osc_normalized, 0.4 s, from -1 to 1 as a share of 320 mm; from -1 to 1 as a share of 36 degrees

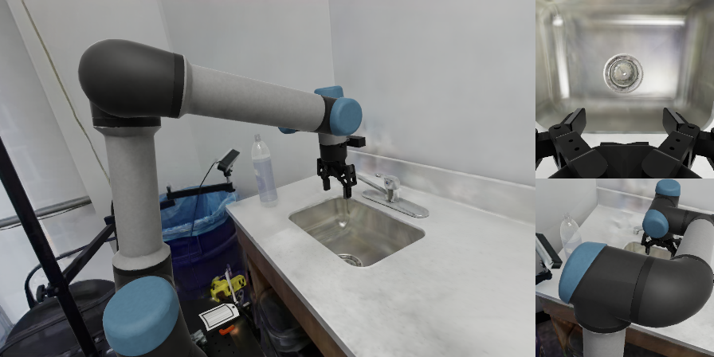R 560 118 120, 0 0 -100, -5 -100 0, 85. Camera 71 -441 452, 41 85 -33, 86 -48 -16

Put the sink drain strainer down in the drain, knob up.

[-0.001, -0.001, -0.014, 0.000, 0.000, 0.000, -1.00]
